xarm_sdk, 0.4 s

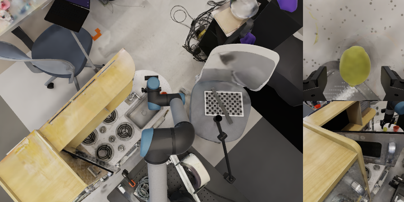R 646 -356 51, 10 -1 -99, -64 -77 -6, 62. Camera 363 -111 1483, 16 -14 -98, -69 -73 -1
arm.set_servo_cartesian([646.2, -356.5, 50.9, -176.4, -4.8, -40.3])
arm.set_gripper_position(619)

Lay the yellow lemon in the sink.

arm.set_servo_cartesian([650.5, -359.3, 29.2, -176.3, -4.8, -40.3])
arm.set_gripper_position(218)
